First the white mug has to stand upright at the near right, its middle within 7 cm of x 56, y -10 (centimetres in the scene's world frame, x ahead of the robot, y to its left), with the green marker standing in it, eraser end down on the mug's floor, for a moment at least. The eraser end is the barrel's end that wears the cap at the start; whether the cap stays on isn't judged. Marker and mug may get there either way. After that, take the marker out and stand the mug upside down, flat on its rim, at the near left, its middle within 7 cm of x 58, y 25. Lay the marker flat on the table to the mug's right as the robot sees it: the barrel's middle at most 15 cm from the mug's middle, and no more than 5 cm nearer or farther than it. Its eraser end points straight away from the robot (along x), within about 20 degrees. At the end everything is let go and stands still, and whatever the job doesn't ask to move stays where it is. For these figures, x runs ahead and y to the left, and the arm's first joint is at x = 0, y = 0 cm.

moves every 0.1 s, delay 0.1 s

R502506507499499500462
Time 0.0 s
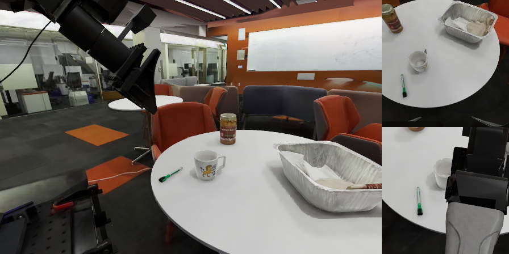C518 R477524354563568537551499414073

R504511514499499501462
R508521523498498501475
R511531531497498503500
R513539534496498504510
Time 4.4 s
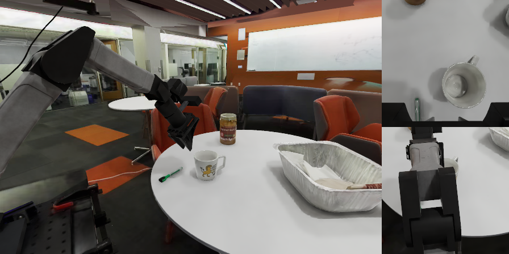C518 R496575412548581534567491426036

R502495501
R502496501
R502495501
R502496501
R502496501
R502496501
R502496501
R502496501
R501496502
R501496502
R501496501
R501497501
R500497500
R500497500
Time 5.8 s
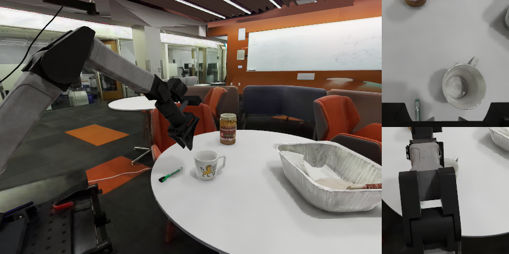C518 R497575413549580534567491426036

R504501504
R509505508
R518514516
R524523521
R522539517496499503500
R510547503493499506500
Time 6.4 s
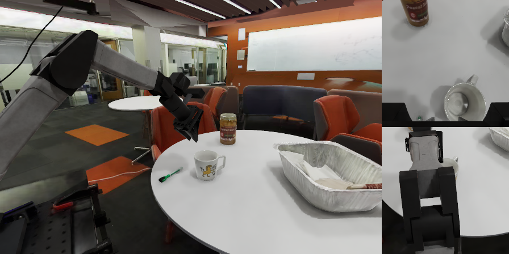C518 R503570421554574540566492426036

R503549496491499507500
R500545494492499507500
R503540498493498506500
R502538497494498505500
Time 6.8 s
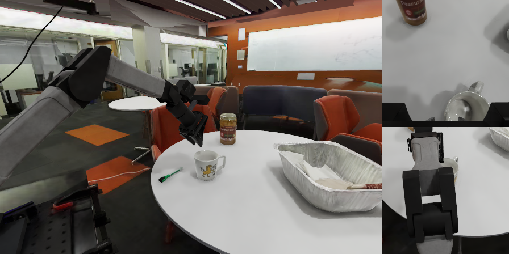C518 R507577423553575539566492425036

R501538495493498506500
R499538494493498506500
R499537495493498505500
R497539493493498506500
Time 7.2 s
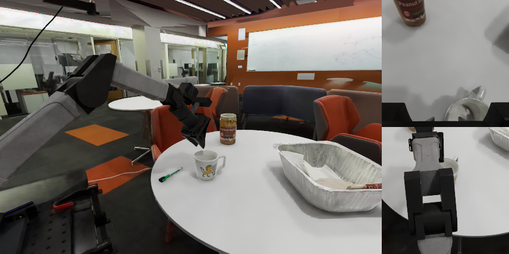C518 R509579425554575539566492425036

R497539493493498506500
R496538493493498506500
R496535491493498506500
R495532490493498505500
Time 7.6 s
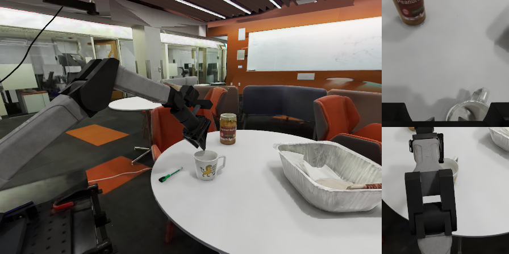C518 R510581426553575538566492425036

R495530490493498505500
R495530491493498505500
R495530491493498505500
R495528491494498505500
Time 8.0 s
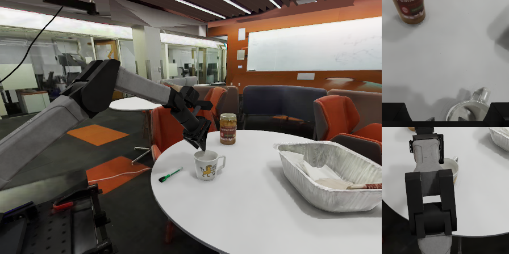C518 R510583426553576538566492425036

R495522491495499504500
R496511495497499503500
R498501500
R499497503
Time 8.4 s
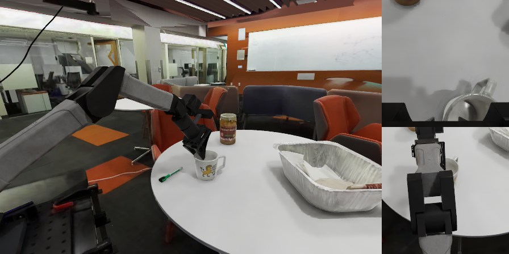C518 R509590422549580533567490426036

R500496504
R500497503
R500498503
R500498502
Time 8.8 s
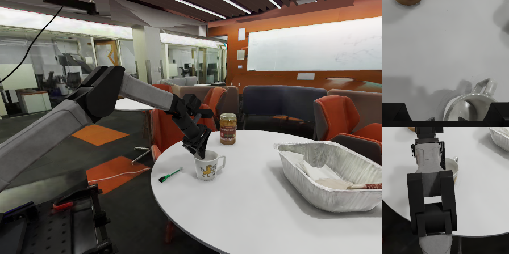C518 R508589423549580534567490426036

R500498502
R500499502
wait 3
R501499501501500499464
R501499501501500499464
R501499501501500500478
R501499500501500500492
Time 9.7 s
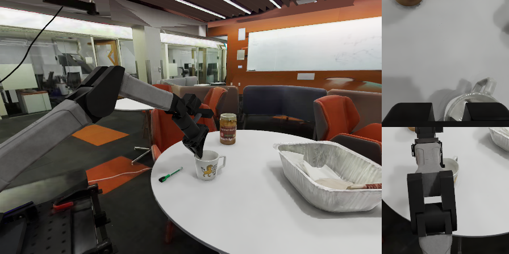C518 R509589423549580534567490427007

R501499501501500500493
R500500501501500500493
R500492499
R501484497
R503468488
R505453478
R508452464500500499493
R512453453
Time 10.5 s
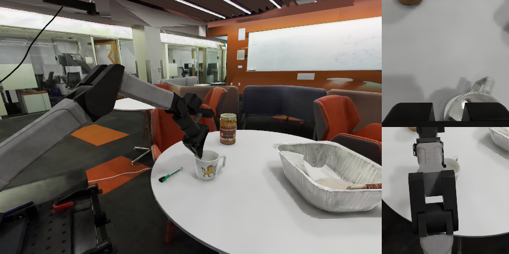C518 R508588420546582535568492427007

R517453452500501495493
R522454457502501492493
R524454462504500490493
R524454466505499489493
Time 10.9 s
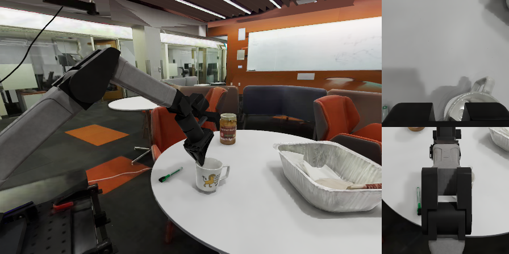C518 R509587402542586528566492425007

R523454478506499488493
R525454478506499487493
R526455475506499487493
R525456468506498488493
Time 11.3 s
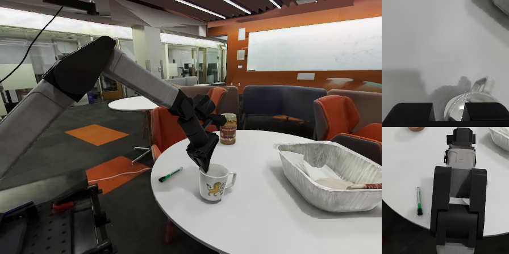C518 R512587391542586528565492425007

R524457476505499488493
R526461473505499488493
R525465473504499487493
R522467475504498488493
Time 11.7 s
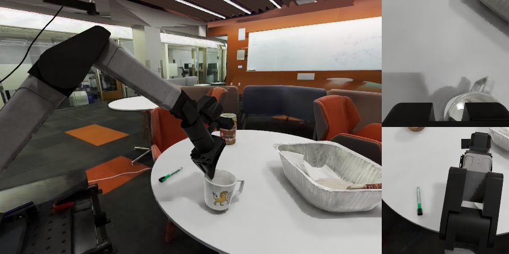C518 R515586380543586528565493424007

R520474480504498488493
R521477486504498488493
R520476492504498488493
R517480497503498489493
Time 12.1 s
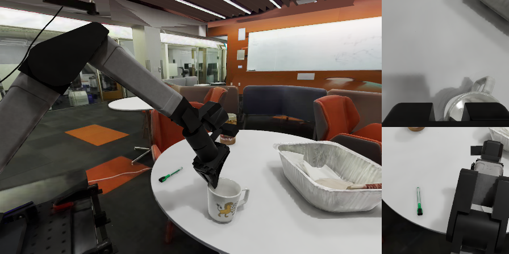C518 R517588372544585529565493424007

R514483499503499490493
R512487500502499491493
R510489499502500492493
R509491498501500493493
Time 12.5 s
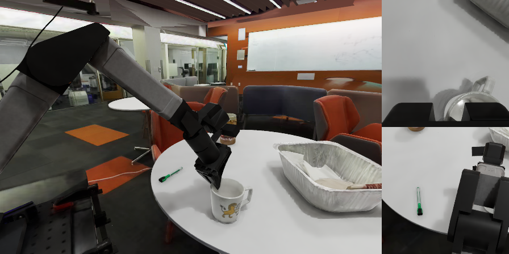C518 R519589372547583531566491425007

R508492498501500494493
R507495497501500495493
R506497497500500495493
R506499497500500496493
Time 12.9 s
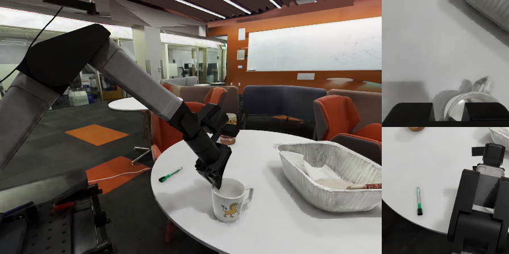C518 R519589372548582532566491425007

R505499496500500496493
R504499496500500497493
R504498496500500497493
R504498496
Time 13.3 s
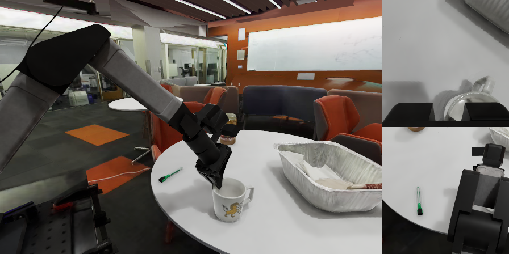C518 R520589373549581532566490425007

R504498496
R504498496
R503498496
R502498497
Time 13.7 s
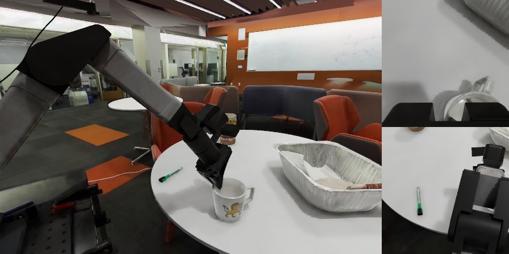C518 R520589372550580533566490425007

R501498497
R500498497
R500498497
R500498497
R500498497
R500498497
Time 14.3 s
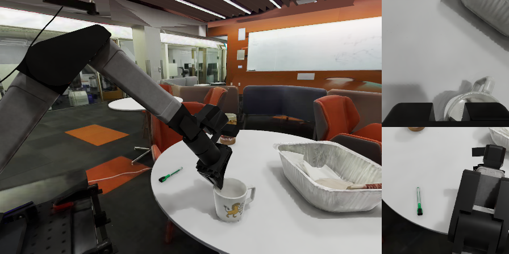C518 R521589372551580533566489425007

R500498498
R500499498
hold
hold
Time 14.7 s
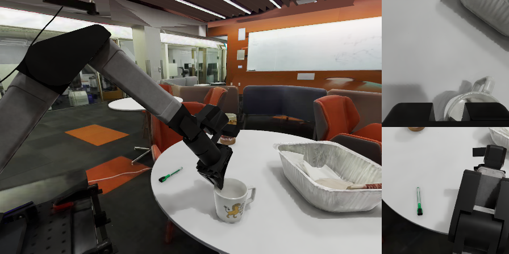C518 R521589372551580533566489425007

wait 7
R499499500500500500527
R499499500500500500527
R499499500500501500524
R499499501
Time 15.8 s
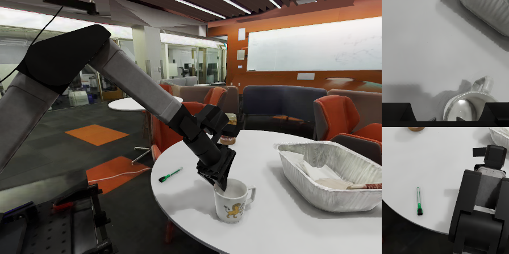C518 R521589372551580533566489425033

R498499501
R498499502
R498500502
R499500502
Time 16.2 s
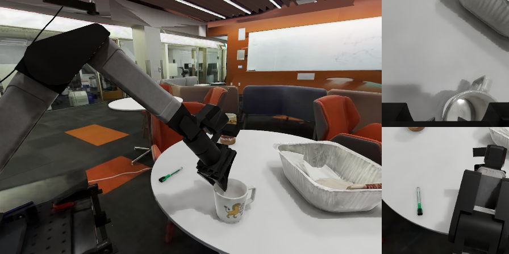C518 R521589371551580532565488425034

R498493501
R497486500
R494473502500500501495
R491463505500500501495
R485470518499499503500
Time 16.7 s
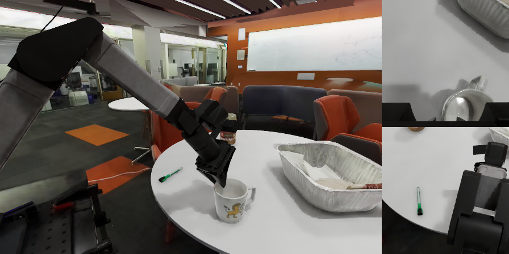C518 R520584371551580532565488425029

R480478532499498504500
R481489536499498505500
R479497539499498506500
R480502537499499506500
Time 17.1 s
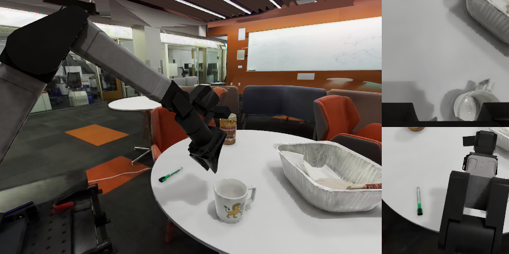C518 R514577378548581533568489428028

R482506537499500506500
R480516539498500507500
R478527540497500508500
R478535536496500509500
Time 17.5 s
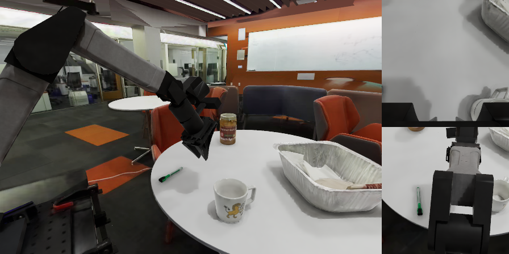C518 R509573390546582535570491429028

R477541533495500511500
R478541533495500510500
R480539534496500509500
R478539535496499509500
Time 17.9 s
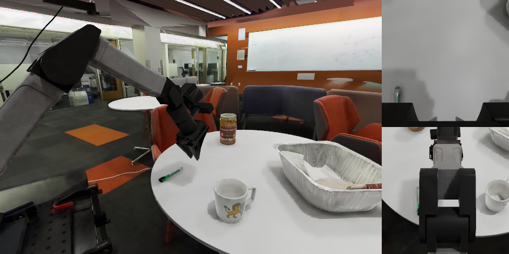C518 R502579402539586533572494431028

R477539536496499509500
R477540535496499509500
R482534523496500507500
R483533519496501507500
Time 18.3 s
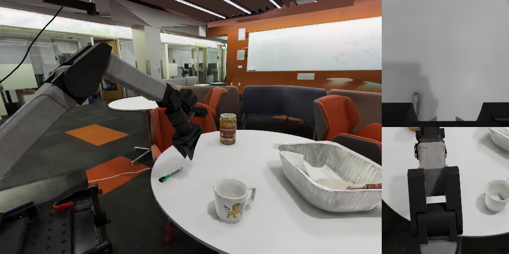C518 R496585413534588534575497434028

R485532516496501507500
R488531519497501506500
R486532517497500506500
R484531514496500506500
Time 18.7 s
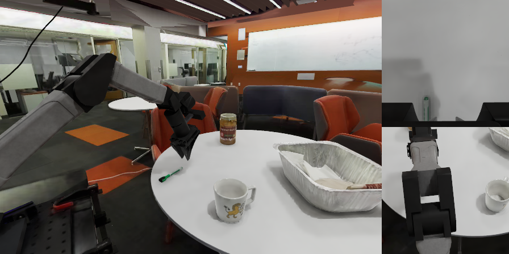C518 R494588419531589533575498434028

R486529510496500506500
R488528508497500505500
R490527507497500505500
R490528508497500504500
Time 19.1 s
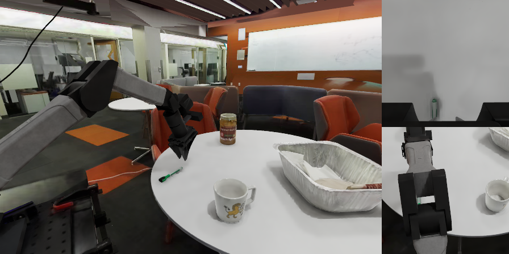C518 R491590422529590532575499434028

R490528509497500504500
R488529509497499505500
R489527507497500504500
R491525504497500504500
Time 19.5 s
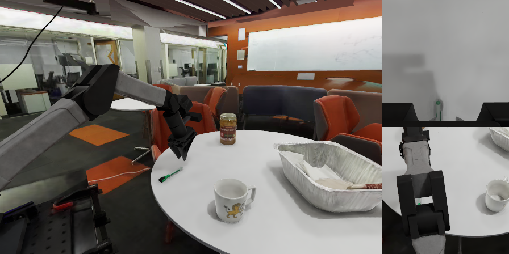C518 R490591424528591532576500435028

R492525501497500504500
R494524501498500504500
R494524502498500503500
R494524502498500503500
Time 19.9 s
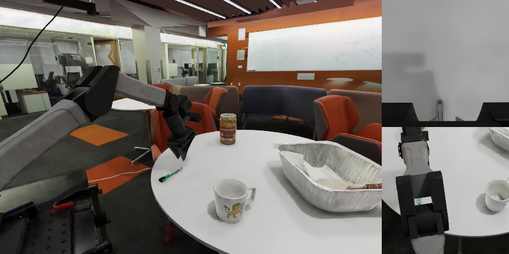C518 R490592425527591531576500435028

R494523501498500503500
R494517501498500503500
R496509501
R499500503
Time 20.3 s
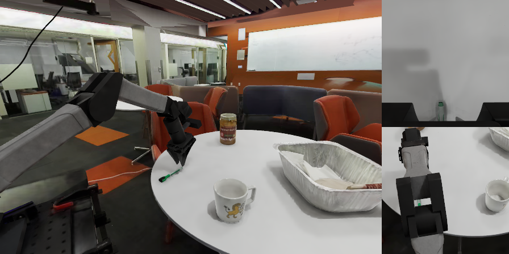C518 R488598424525592529575500434028

R501495503
R502495502
R501498500
hold
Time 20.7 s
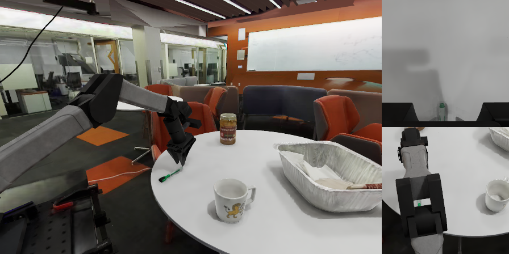C518 R488598425525592529575500434028

hold
R499504502
R498508505
R498512505
R497517504
R496519501
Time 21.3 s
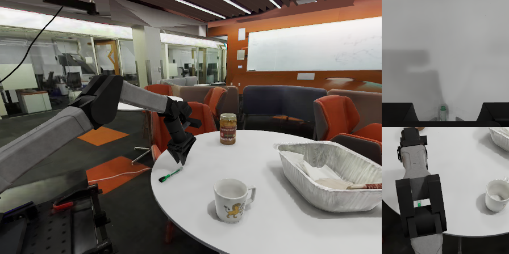C518 R488598426526592530575500434028

R498518502
R500513503
R502512504
R502512505
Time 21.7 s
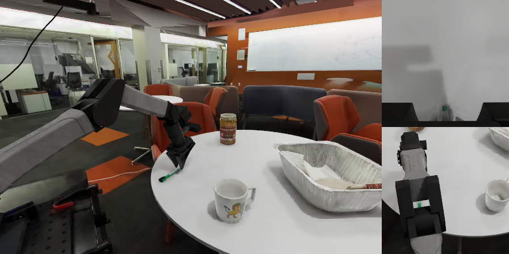C518 R487602425524593528575500434028

R503511505
R503509506503500498500
R503507506503500498500
R503507505
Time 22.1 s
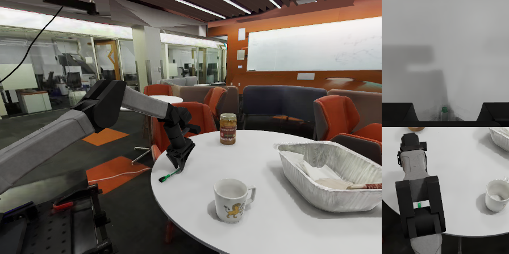C518 R487604425524593527575500434028

R501507503
R501508503
R500508501
R499508499
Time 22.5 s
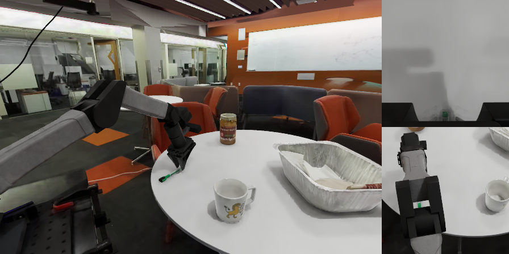C518 R488604427525592530575500434028

R498507498
R498505498
R499503499
R499502499
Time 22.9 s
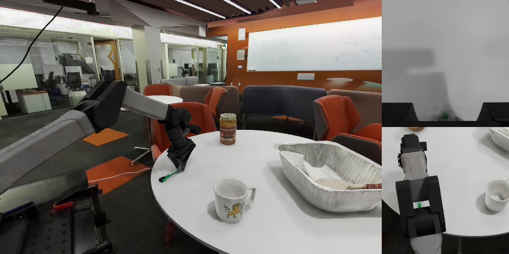C518 R488605427525592530575501434028

R499502499
R499502499
R499502499
R499502499
R499502499
R499502499499500500495
R499502499499500500495
R499502499499500500495
R498502500499499501495
R498502500499499501495
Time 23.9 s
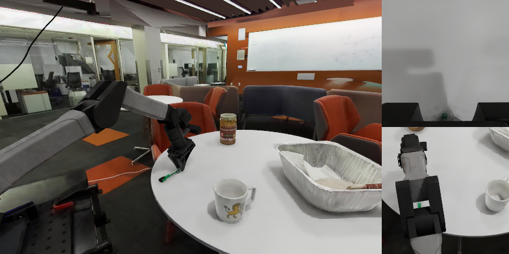C518 R488605427526592530575500434022

R498502500499499501495
R499495499501500499495
R499487499503500498495
R500470498507500494495
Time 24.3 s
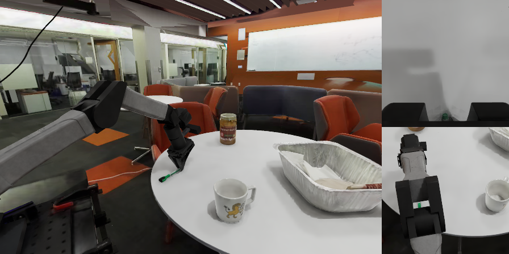C518 R488605427526592530575500434012

R500500500500500500495
R500500500500500500495
R503499504500500500495
R501499501500500500495
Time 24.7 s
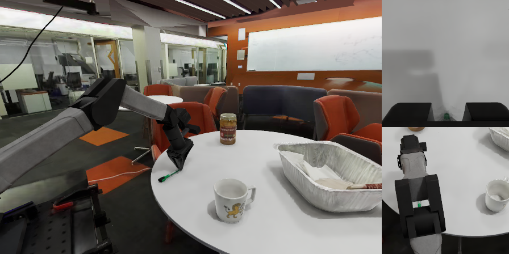C518 R488605427527591531575500434008

R501499501500500500495
R501492501500500500508
R501485501
R502468500501500499500
R502451500503500498500
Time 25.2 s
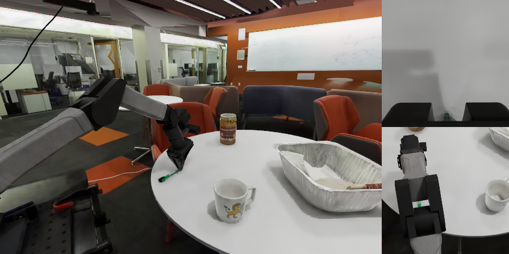C518 R488605427527591531575500434008

R505433497507500493500
R507415495512500489500
R512416502514500488500
R522423517516501486500
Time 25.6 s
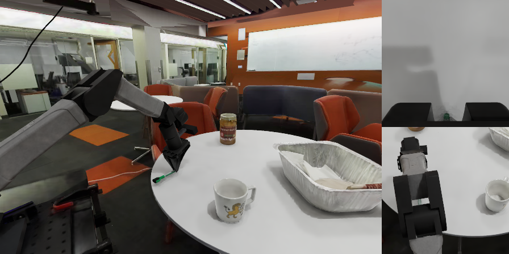C518 R483601420524593527575500434008

R528421519521501482500
R525420507521501481500
R520429502517501484500
R523433511516500485500
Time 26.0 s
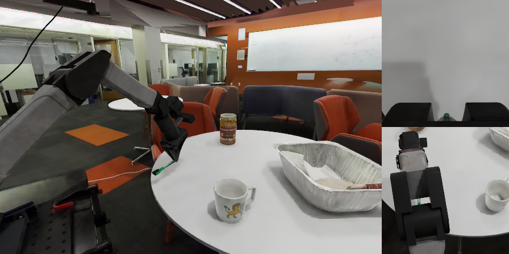C518 R484591421531587537575501434008

R529422513520501481500
R527415503522501478500
R523421498518501481500
R526428504516501483500
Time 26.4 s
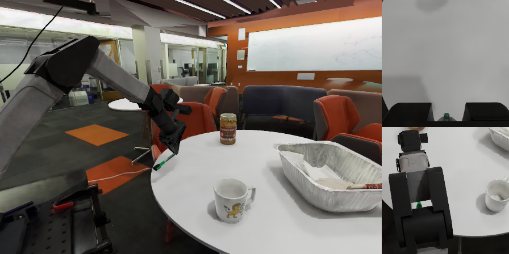C518 R485582421538580546575502434008

R532423503519501480500
R532420491521501478500
R527428488517501482500
R526432496515501484500
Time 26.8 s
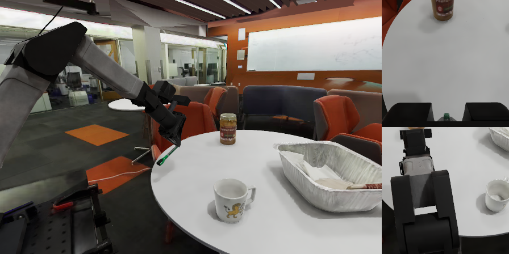C518 R488574419546570554575501434008

R532425493518500481500
R534422479521500478500
R527428480518499481500
R526433489515500483500
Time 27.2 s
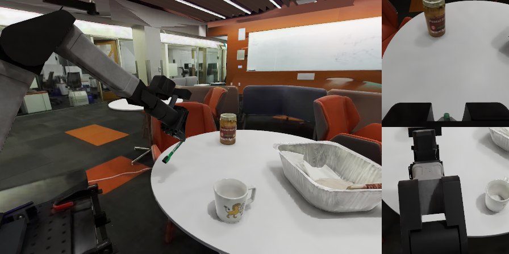C518 R494567414553560560574502432008

R529427490518499480500
R529424480520498478500
R523430481517498481500
R532430474517500480500
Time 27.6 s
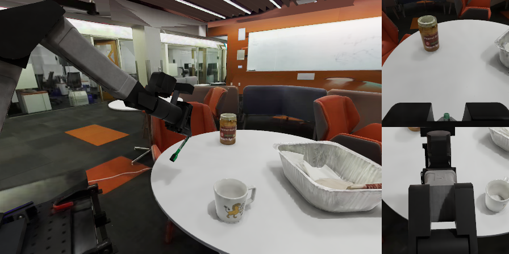C518 R500560409559548565573503432008

R533432475517499480500
R529437472516498481500
R529444468514498482500
R531447466513498482500
